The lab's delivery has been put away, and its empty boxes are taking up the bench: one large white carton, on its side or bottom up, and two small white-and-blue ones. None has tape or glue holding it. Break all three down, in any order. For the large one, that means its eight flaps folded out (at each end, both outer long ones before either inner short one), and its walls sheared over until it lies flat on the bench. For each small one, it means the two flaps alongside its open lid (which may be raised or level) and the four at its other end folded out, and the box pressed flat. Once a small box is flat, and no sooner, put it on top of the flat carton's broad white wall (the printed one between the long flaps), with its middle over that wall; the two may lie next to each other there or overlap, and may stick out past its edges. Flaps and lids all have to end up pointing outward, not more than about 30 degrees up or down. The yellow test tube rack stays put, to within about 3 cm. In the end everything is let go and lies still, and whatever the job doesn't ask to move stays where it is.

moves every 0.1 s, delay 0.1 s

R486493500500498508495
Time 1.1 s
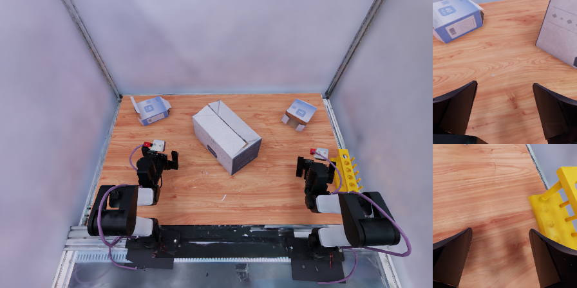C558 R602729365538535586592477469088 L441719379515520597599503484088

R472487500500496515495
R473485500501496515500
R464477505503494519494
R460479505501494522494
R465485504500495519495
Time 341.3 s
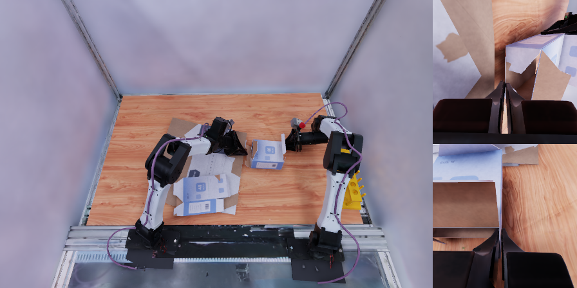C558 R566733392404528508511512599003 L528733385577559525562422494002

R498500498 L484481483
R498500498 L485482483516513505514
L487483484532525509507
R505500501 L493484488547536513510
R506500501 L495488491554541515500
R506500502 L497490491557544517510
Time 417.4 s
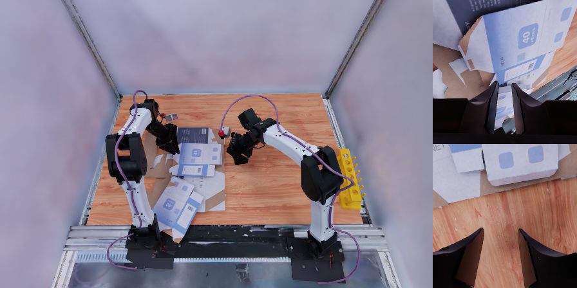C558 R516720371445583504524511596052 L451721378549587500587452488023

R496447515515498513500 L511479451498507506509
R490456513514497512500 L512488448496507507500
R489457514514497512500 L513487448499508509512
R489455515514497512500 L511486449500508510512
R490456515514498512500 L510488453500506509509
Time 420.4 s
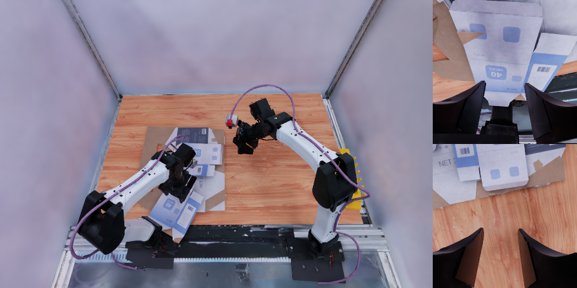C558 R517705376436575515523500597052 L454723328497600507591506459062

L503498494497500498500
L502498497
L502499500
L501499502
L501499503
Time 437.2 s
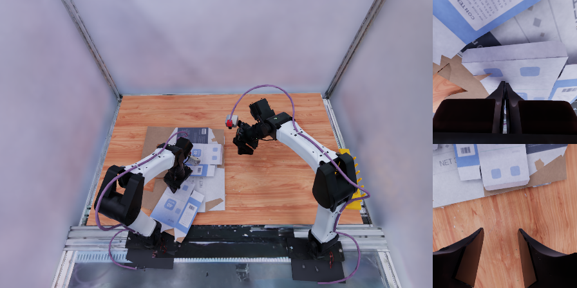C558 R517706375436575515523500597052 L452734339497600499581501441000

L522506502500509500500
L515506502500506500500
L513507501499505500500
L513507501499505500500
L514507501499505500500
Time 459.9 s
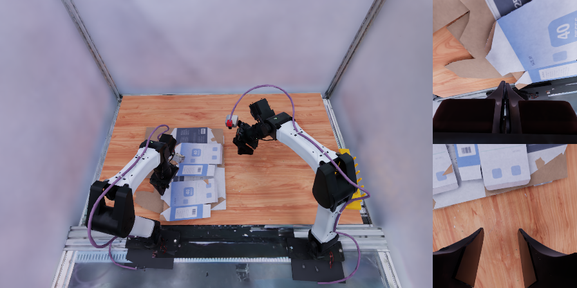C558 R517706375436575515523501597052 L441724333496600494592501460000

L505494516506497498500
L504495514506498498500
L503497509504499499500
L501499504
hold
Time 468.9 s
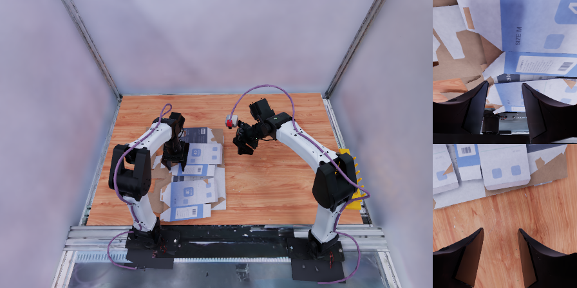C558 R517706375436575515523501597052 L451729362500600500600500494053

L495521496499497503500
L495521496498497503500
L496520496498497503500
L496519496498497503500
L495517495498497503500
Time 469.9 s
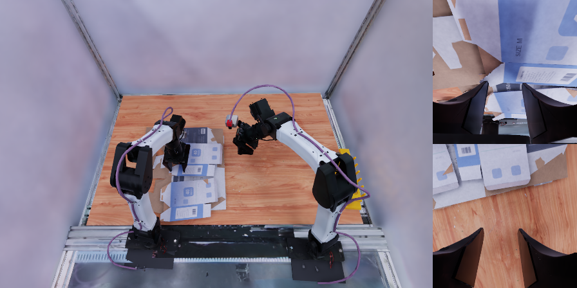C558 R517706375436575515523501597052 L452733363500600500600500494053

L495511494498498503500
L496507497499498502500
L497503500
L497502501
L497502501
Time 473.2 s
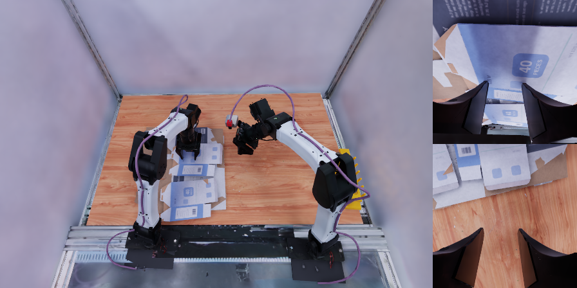C558 R517705375436575515523501597052 L463733378495600502600505497053

L506514493496500498500
L506514493496500498500
L506514493496500498500
L506514493496500498500
L506514493496500498500
L506514493496500498500
L506514493496500498500
L506514493496500498500
L506514493496500498500
L506514493496500498500
L506514493495500498500
L506514493495500498500
L506514493495500498500
L506514493495500498500
L504502495495500498500
L502491496496500498500
L502476496496500498500
L503461496496500498500
L489448492496501497509
L474438487497501497509
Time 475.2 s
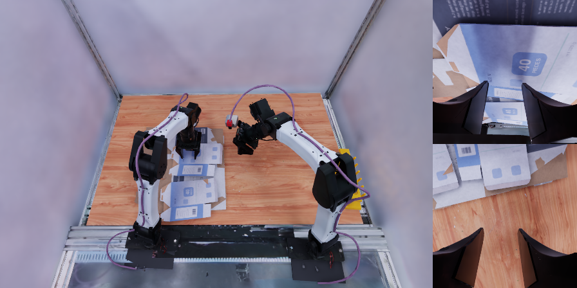C558 R517705375436575515523501597052 L463730379495600502600505497054

L458436479497501497516
L465443480498501497510
L465437481501502496507
L468444482503504496507
L465449481504505496506
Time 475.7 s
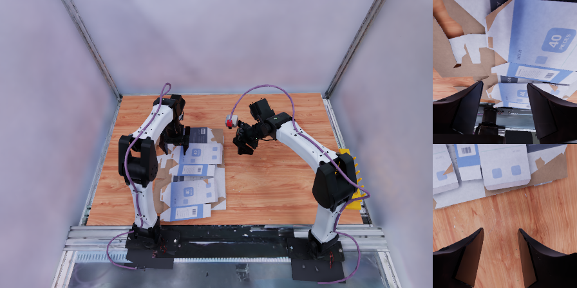C558 R517705375436575515523501597052 L450718376494600499600506501071

L461452481505505496505
L460455480506504496506
L461461477504505496506
L465466477503506496505
L477472480502506496500
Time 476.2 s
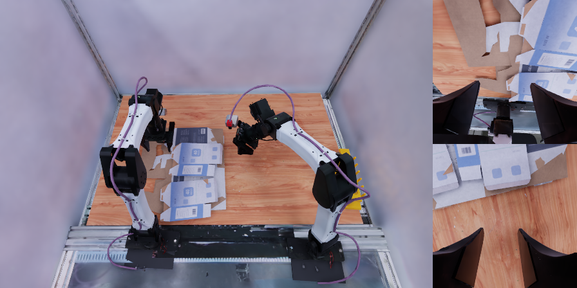C558 R517705375436575515523501597052 L433706374495600507600505502081

L483474481502506496507
L489476482502506496506
L489476482502505495505
L489476482502504495500
L492477483502504495500
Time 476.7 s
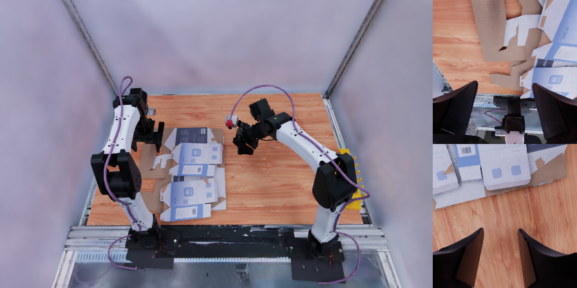C558 R517705375436575515523501597052 L424702371494599509600506500087

L496479485502505495500
L499479486502505495500
L500479486502504494500
L500479486502504494500
L501478487503504494500
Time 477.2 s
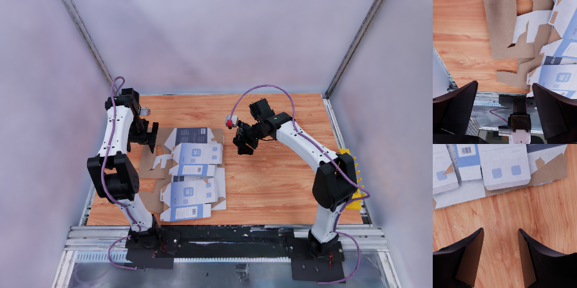C558 R517705375436575515523501597052 L419701369493599509600507499087

L504479488503504494500
L508480490503504494500
L509481490503503494500
L510481490503503494500
L510481490503503494500
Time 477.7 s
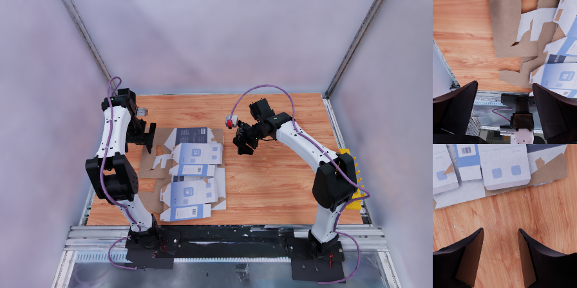C558 R517705375436575515523501597052 L417700368493599510600507499087

L509483492503503494500
L507487495502502496500
L504494500501501497500
L501498503
L500501503
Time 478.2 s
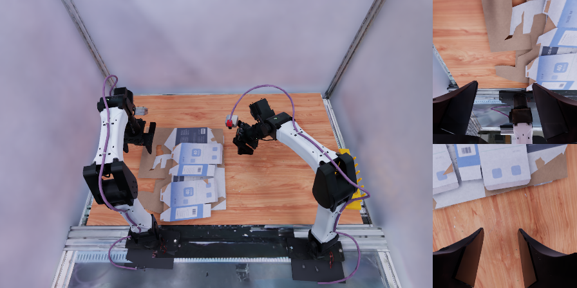C558 R517705375436575515523501597052 L420695366498599512600502496087

L499502503
L499503503
L499503502
L499503502
L499503502
L499503502
L499503502
L499502502
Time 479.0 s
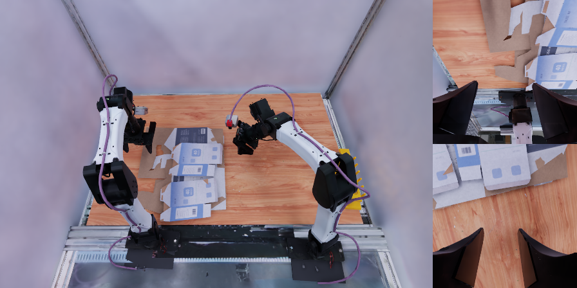C558 R517705375436575515523501597052 L420695366499599512600501496087

hold
hold
hold
hold
hold
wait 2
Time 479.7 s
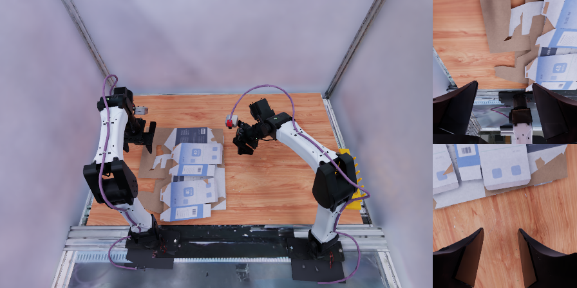C558 R517705375436575515523501597052 L420695366499599512600501496087

hold
hold
hold
hold
hold
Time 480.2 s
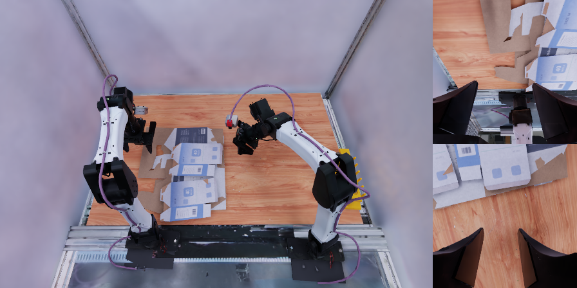C558 R517705375436575515523501597052 L420695366499599512600501496087

hold
hold
hold
hold
hold
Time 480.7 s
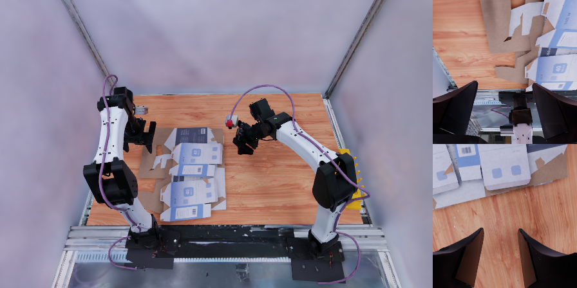C558 R517705375436575515523501597052 L420695366499599512600501496087

hold
hold
hold
hold
hold
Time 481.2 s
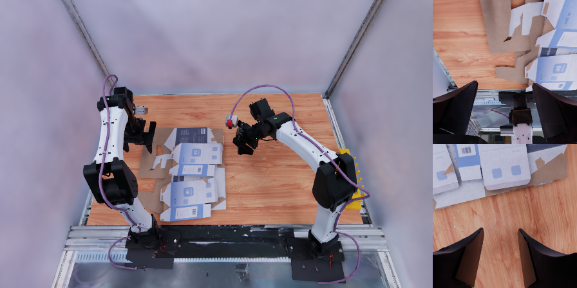C558 R517705375436575515523501597052 L420695366499599512600501496087

done
